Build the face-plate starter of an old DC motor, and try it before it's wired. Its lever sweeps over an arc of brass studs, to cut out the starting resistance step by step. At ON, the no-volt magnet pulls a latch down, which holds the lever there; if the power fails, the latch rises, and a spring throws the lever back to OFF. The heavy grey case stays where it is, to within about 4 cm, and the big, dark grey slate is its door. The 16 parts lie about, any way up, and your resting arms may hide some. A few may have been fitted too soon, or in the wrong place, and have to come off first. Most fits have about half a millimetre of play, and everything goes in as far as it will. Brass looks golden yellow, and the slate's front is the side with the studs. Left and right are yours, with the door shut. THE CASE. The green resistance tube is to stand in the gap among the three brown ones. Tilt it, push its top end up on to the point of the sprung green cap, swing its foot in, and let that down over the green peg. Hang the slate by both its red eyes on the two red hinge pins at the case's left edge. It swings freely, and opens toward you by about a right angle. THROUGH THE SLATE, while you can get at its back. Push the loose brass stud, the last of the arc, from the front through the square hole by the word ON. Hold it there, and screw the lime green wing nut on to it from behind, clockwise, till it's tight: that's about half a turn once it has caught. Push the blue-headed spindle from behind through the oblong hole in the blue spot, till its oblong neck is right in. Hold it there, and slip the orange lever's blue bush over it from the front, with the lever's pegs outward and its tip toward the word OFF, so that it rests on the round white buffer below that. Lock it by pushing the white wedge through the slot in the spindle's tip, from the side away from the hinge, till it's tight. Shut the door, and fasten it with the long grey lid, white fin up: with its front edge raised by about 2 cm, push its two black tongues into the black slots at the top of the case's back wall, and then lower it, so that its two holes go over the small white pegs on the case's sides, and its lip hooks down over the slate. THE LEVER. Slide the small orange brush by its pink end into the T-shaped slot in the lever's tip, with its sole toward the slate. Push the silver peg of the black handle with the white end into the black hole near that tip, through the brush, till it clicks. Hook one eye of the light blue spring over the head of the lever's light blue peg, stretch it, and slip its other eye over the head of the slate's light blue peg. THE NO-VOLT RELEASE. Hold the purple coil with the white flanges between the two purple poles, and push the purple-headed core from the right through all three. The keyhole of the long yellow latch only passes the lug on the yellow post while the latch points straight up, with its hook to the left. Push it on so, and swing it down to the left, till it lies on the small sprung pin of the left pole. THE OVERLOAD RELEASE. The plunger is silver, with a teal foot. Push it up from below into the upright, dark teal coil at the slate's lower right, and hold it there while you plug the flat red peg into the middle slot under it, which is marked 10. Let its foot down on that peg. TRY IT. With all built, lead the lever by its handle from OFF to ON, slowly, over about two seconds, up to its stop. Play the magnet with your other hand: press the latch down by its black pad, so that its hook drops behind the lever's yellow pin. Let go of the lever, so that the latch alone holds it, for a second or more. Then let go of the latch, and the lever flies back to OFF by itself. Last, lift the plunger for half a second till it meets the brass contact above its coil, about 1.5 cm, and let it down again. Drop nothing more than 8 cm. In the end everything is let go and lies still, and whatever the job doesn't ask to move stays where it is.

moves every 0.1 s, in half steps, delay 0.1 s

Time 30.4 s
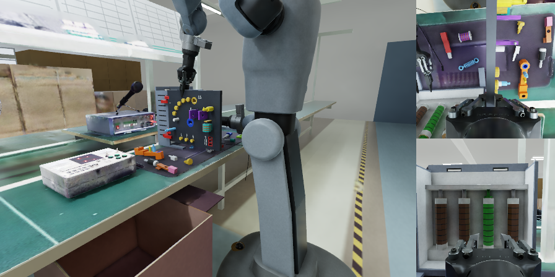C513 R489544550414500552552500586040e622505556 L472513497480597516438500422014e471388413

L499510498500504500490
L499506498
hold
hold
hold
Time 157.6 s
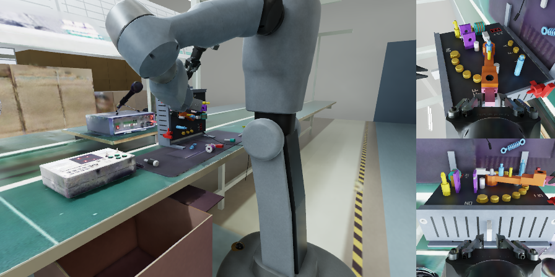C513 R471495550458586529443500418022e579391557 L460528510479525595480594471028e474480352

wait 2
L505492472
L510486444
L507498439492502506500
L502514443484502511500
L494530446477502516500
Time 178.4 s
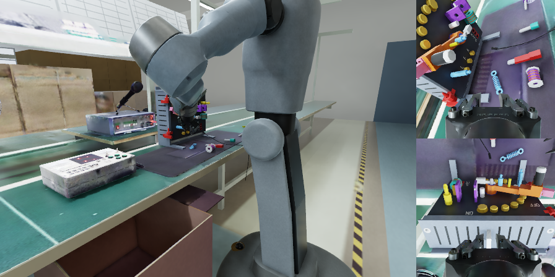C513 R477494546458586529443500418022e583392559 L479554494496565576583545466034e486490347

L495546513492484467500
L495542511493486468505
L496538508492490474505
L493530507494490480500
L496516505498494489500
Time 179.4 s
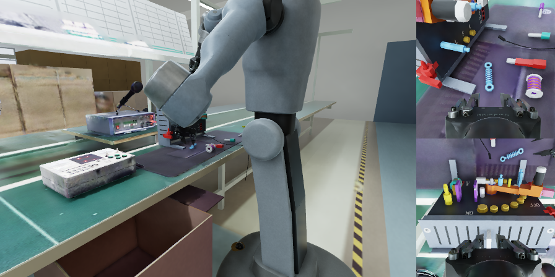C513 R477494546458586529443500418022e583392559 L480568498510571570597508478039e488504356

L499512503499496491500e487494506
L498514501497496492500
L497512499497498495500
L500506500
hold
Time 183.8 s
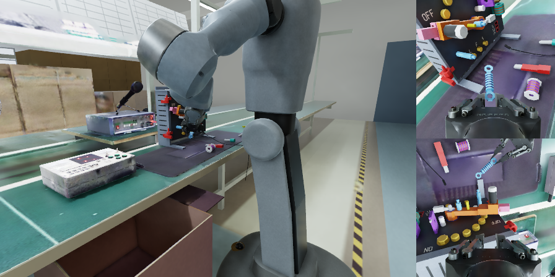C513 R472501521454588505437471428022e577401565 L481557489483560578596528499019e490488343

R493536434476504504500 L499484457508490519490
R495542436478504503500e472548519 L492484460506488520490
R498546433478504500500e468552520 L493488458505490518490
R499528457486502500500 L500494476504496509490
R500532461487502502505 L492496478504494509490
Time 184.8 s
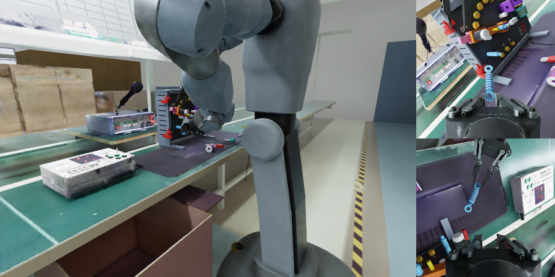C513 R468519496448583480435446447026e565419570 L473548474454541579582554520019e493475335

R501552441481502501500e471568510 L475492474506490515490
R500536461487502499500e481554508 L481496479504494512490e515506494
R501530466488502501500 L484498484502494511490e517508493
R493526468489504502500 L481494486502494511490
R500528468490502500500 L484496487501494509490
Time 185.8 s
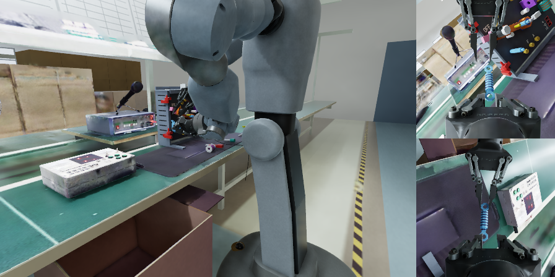C513 R465532481444576467434435461026e557437572 L465543468440525576568566532019e496477334

R503510486494498499500 L495502493501498502490
R502510489 L494500495499498503490
R499510491497502499500 L494500495501498504490
R500508493 L497500495
R503506493 L498504497
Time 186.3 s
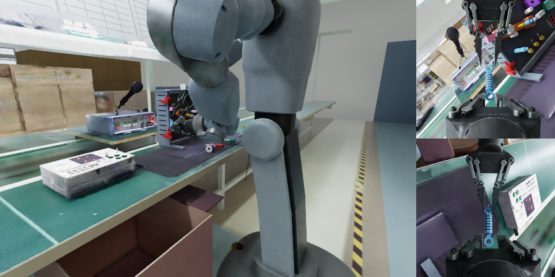C513 R465534478444575466434434463026e555439572 L463543467438523575566567534019e497477334

R502502496
R502502496
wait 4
R494512492
R488520486
R488522486501498502500
R487518492
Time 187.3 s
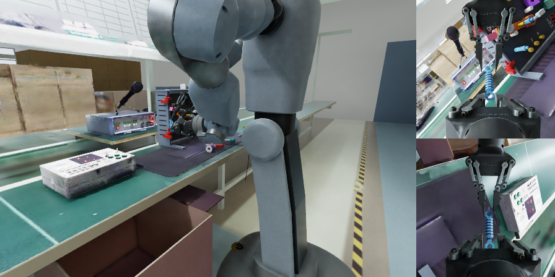C513 R464537476444575465434434463026e553441570 L463543466438523575566567534019e497477334

R492512496
R491508497
R491508497
R492508496
R492508498
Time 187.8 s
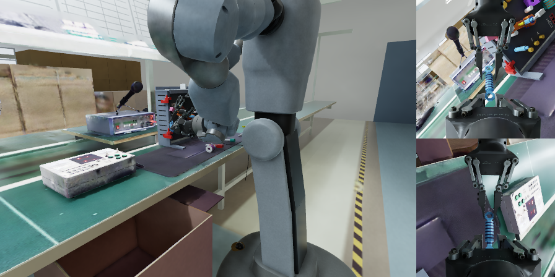C513 R462539474444575465435434463026e549443569 L463543466438523575566567534019e497477334

R492510498
R492508498
R496504501500500500474
R498500501500500500474
R498500501500500500485
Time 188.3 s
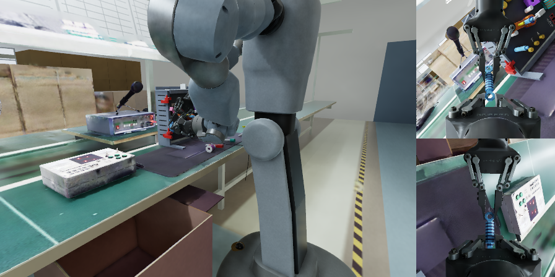C513 R461541473444575465435434463015e548445568 L463543466438523575566567534019e497477334

R498500501498500501486
R498500501498500501486
R498500501500502500486
hold
hold
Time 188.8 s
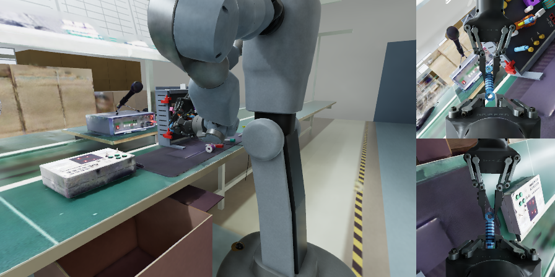C513 R461541473444575465435434463015e548445568 L463543466438523575566567534019e497477334

hold
hold
L502500499500500500514
L502500499500500500512
L500498500500500500510
hold
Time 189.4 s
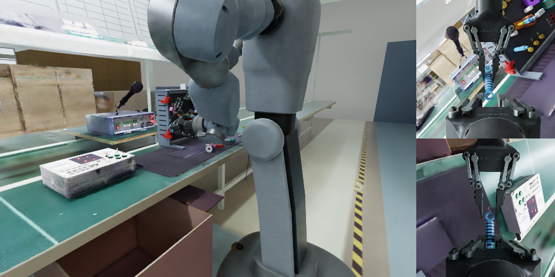C513 R460541474443575465435434464015e548445568 L463543466438523575566567534028e497477334

hold
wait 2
L519494478
L537486455
L542492459
R499494520501508512490 L511488495493512497500
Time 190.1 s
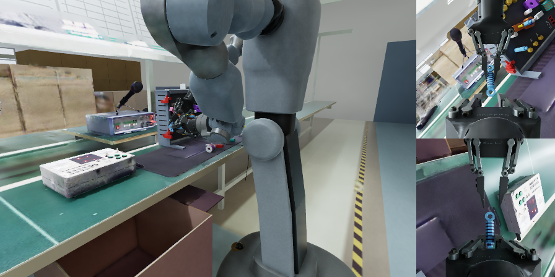C513 R461541474443575465435434464015e549445569 L467541461437522575565568535029e494470334

R498490543503518522490 L481478522489524498500
R525502546503518525490 L461464542489528502500
R543506534503512525490 L456468549488530504500
R541512520500508514490 L467476537492522503500
R541508518501506519490e547544519 L463474535492520503500
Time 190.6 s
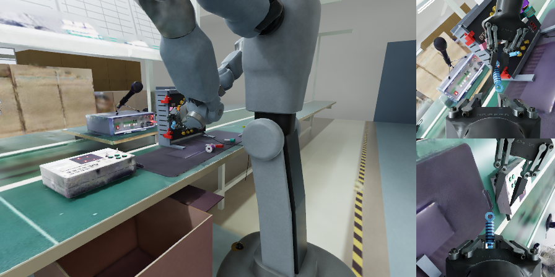C513 R463540483426562475445422470015e558452573 L462536467454531583571569514029e481452339

R548506528504508527490e616620527 L458480541486526500500
R551518521500506514490 L459474536491520504500
R549516525500510514490 L459476533492520503500
R545504534505510525490e644606491 L458480541488526501500
R548522528499508513490 L452474533492518506500
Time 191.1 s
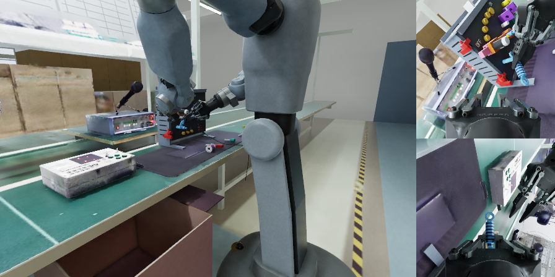C513 R472539489413545481462413468015e581474576 L454532477473540588572569491029e478444342

R535514534504508512490 L454476532492518503500e511540488
R531504552511510516490e598538481 L462482536488524501500e543630468
R528514537506508505490 L457480525492514503500
R514512520501506502490 L465482517498504501500
R507502539509508506490e541512489 L467480525494512502500
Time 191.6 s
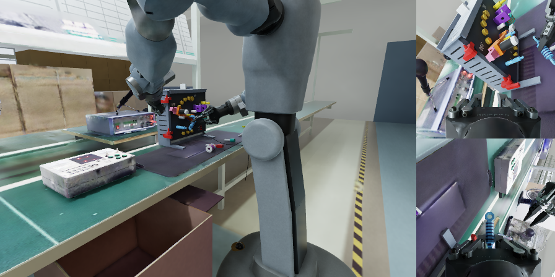C513 R481542497407536489469411467015e604484573 L446528484487547587568568473029e483462338

R510508568515514504490e556510486 L461482534491522501500
R513512571516514501490 L450472537494520502500
R507506563516512501490 L451478531492516503500
R505506560514512503490e537506487 L462482529492516503500
R505506553511510502490 L467482525496512501500
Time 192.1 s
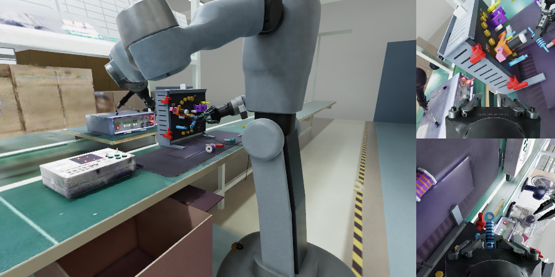C513 R482542511406533502469414459015e612486571 L439524492503554584561565456029e479483348

R505510543509508499490 L470488520496510501500
R502504538509506499490 L479494515496508501500
R501502523506504501490e527514483 L487496509
R498502518e530522480 L492500503
R497506517
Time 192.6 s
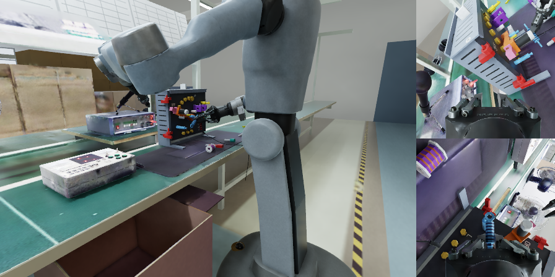C513 R482543519405532508468417455015e618488568 L434521496508557582558564450029e473489357

R494502519502502499490
R493502515504502499490e514516485
R493502515e520522479
R495504513
R495502513
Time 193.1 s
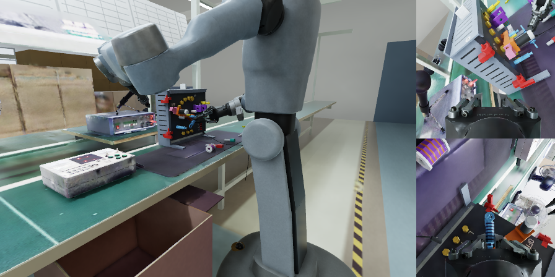C513 R481543522406532510467417454015e622491565 L433521496508557582558564450029e473489357

R494502509
R496500505e511516485
Re511516485
R504504502
hold
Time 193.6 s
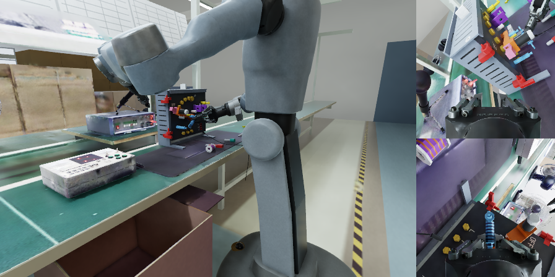C513 R480543523406532510467417454015e624493563 L433521496508557582558564450029e473489357

hold
hold
hold
R496500505503502501490
R491500508
R487500506
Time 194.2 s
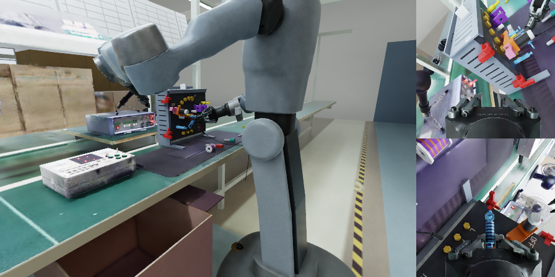C513 R480543524406532511467418453015e624493563 L433521496508557582558564450029e473489357

R487498506e509522482
R491498504e515526475
R493502505
R492502506
R493500505
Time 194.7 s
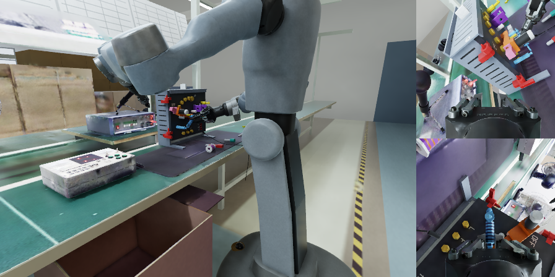C513 R477543525406532511467418453015e625497560 L433521496508557582558564450029e473489357

R497498502e506512488
Re506512488
hold
hold
hold
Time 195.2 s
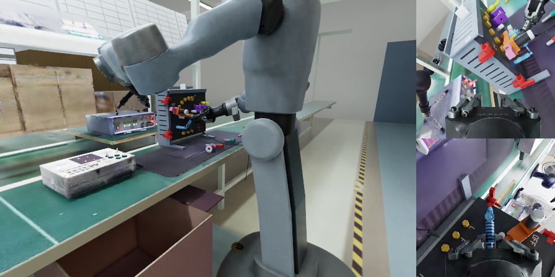C513 R477543526406531511467418453015e626498559 L433521496508557582558564450029e473489357

R499502496497496495490
R502504492494492492490
R505498497494488492490
R505498497493484490490
R501502494497490495490
R497504492e500510493
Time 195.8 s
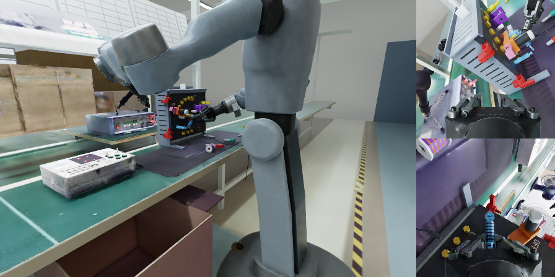C513 R477544524408539501465418455015e627494562 L433521496508557582558564450029e473489357

R496506491
R496506491
R496506491
R495506489500502500490
R495506489
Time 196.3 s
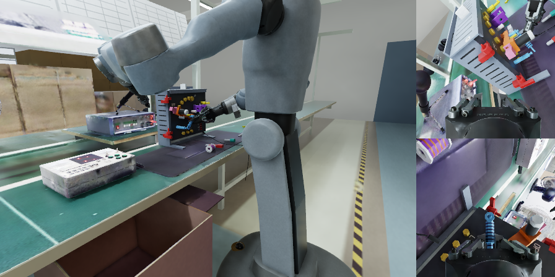C513 R477545523408538501465418454015e626496561 L433521496508557582558564450029e473489357

R497504492
R499502496
R499502496
R499502496
R499500496
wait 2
R499500498501502502490
R497498499502504503490
R496498501503506505490
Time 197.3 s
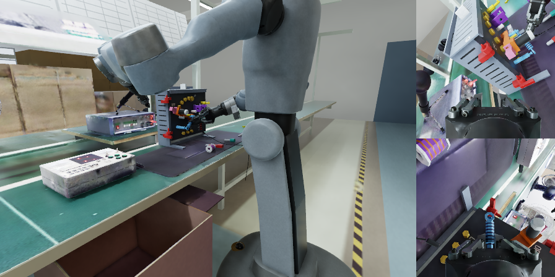C513 R476546522407538503465418454015e625498559 L433521496508557582558564450029e473489357

R495500503503508505490
R495500503503510505490
R496500505505510507490
R495500503505510507490e506532469
R497500502503510505490e508536463
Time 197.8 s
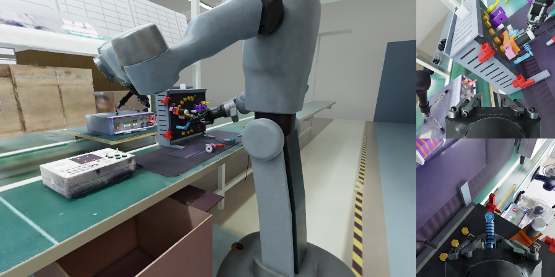C513 R475546523406533511466418454015e624502557 L433521496508557582558564450029e473489357

R499500503499508503490
hold
hold
hold
L529510492493498493500
R501500502 L556522486485494489500
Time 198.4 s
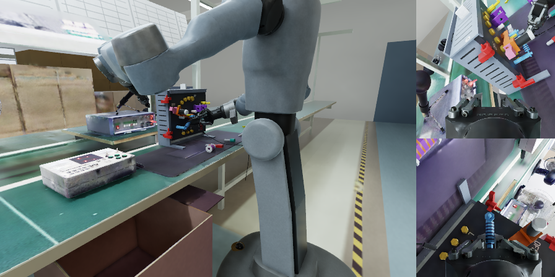C513 R474545523406531515466418455015e625506552 L434522496508557581559563449029e473488357

R504498502 L574526483485492489500
R504498502e513508484 L555516491490496492500
R501500502502500499514e515512480 L554516490490496492505
R500500500500500500512 L560520485488492489505
R500500500500500500510 L574526483485494486500
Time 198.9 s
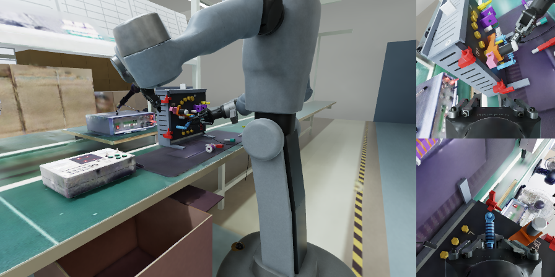C513 R475545523406531515465418454020e627508550 L447527492508566575568551447032e475486353

R501498504 L551518489489496491500e508506497
R517494500 L550520492490496492500e507510500
R534488496e540488487 L560524492488492489500
R542486490e549486483 L572530492486492487500
R529490492 L550518495492496491500
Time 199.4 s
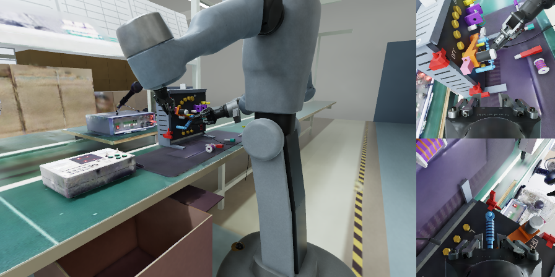C513 R479544523406531515465418454026e631506549 L462534489510574567576537447034e477487352

R530494508493502497500 L546524500493498493506
R539494522490504492500 L551536504489494491506
R547494526489504491500e544458504 L565542506488494489500
R529492514492502496500e534478493 L541524506493498493500
R531498520491504494500 L540526509494498495500
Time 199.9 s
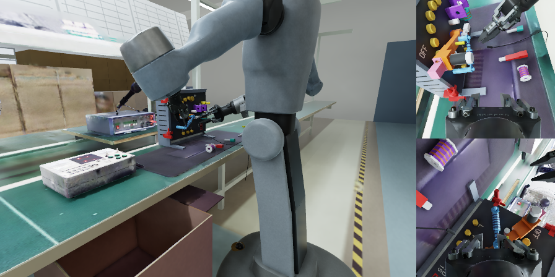C513 R488543526408537515460417461026e640498550 L475542489514579560581526448039e477490355

R542502532485506489500 L544538511490492492500
R548498542485506486500 L561546511488494489500
R531496527492504491500 L537528508492496496500
R531496524490504492500e523456506 L524532500489494498505
R543502531485506489500e527436511 L536540507488494496505
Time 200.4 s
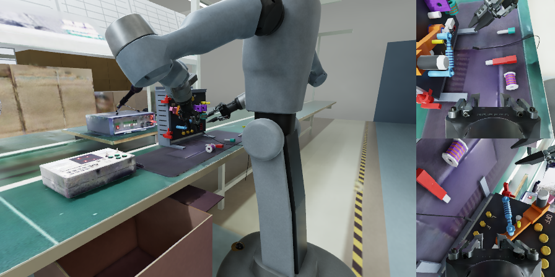C513 R498544533413547514450417473026e646485554 L486551492517582555585516450040e468483361

R547500540486506487500 L549550505485494493500e430428575
R530498526490502492500 L529532504491498497500
R530498526489502491500 L526530506491498497500
R542502532485506489500 L540542509490492492500
R547498540486506487500 L550548509488494494500
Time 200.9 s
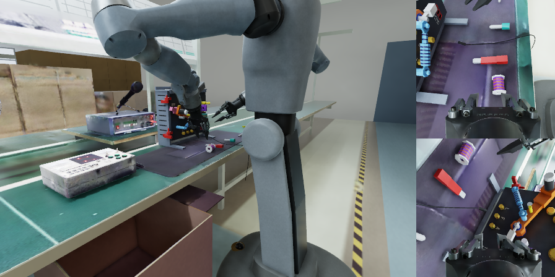C513 R508545541419558511441420488026e648466559 L497561494520586548588506454043e454470375

R534500525490502490500 L534534503491496494500e479492554
R535500529490502490505 L509512503
R549504536483506485505 L493502500
R551506545486506483500 Le490474517
R551506545484506484500e451388500 L500500500e488466521
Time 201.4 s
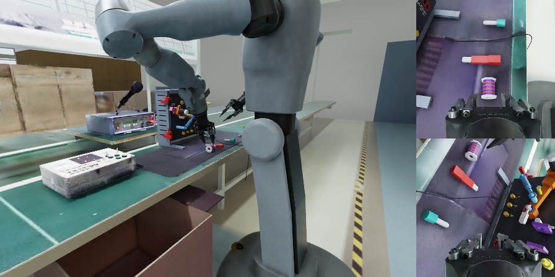C513 R520545550427568506432427502030e640435566 L503566495522587544590500455043e450468384

R553506549483506485500e458402492
R547508550485506486500
R544514550484508484500 Le489468520
R545518551481508484500 Le488458528
R537514547485506486500 L496500501
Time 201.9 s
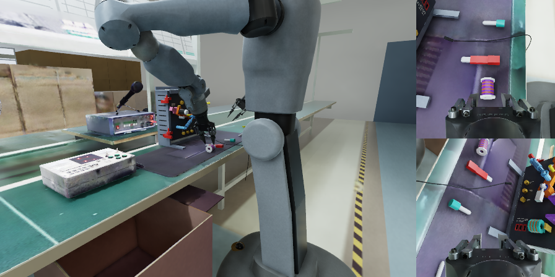C513 R533548560438578498423439519030e633415564 L503566495522587544590500455043e448463388

R535518551485508486500
R538524552480508485500 Le489462527
R531522549485506486500 Le488454532
R531524549485508486505 L494500499
R536526548480508485505
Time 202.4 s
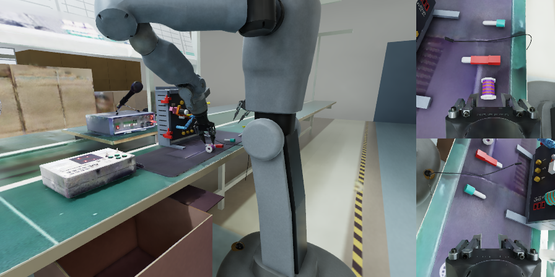C513 R543553571449585488417455533031e631415565 L503566495522587544589501455043e447457392

R531524549484506487500 Le494464526
R529522553484508487500 Le493458532
R535526551480508485500 L496498501
R531524549486508487500
R531524549485508486500
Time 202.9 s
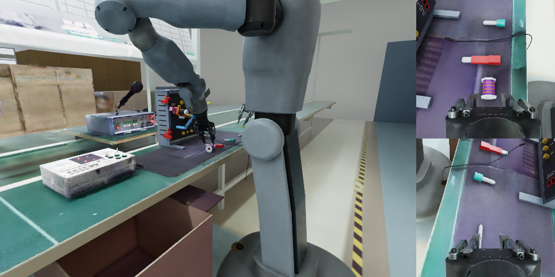C513 R552559582460588476415473545035e630423569 L503566495522587544589501455043e446453395

R532524543481506486500 Le496464529
R532524551485508489500e488546518 Le496462532
R522516531493506493500e498532508 L497500499
R514512524494504495500 L499500498
R514510520490502492500
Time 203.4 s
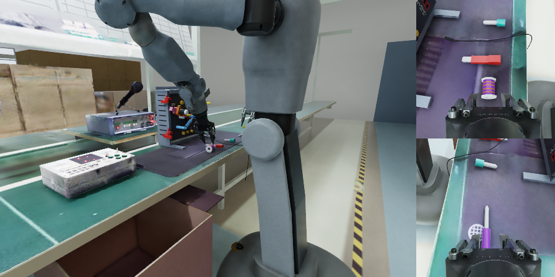C513 R559564590467588466416488552035e628431572 L503566495521587544589501455043e445449398

R517512525493502493500 Le498472526
R516512520495502493500e495522506 Le498470528
R515510514495502493500e502524503
R506506513
R506506513496502498500
